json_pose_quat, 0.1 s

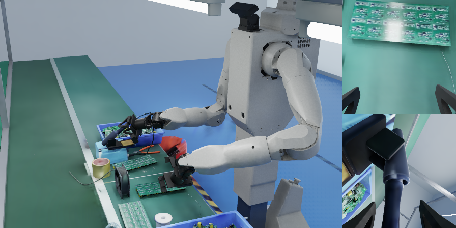R 625 -301 188, 72 -60 -34, 55 19 81, 53. L 552 191 96, 1 -62 -79, -100 -1 0, 90. Base. Camera 1115 1549 961, -36 -87 -34, -92 38 0
{"right": {"position": [0.625, -0.301, 0.188], "rotation": [0.564, 0.627, 0.528, 0.100], "gripper": 0.053}, "left": {"position": [0.552, 0.191, 0.096], "rotation": [0.231, 0.673, -0.664, 0.232], "gripper": 0.090}, "base": [0.000, 0.000, 0.000]}

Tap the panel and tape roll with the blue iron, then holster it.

{"right": {"position": [0.625, -0.301, 0.189], "gripper": 0.055}}
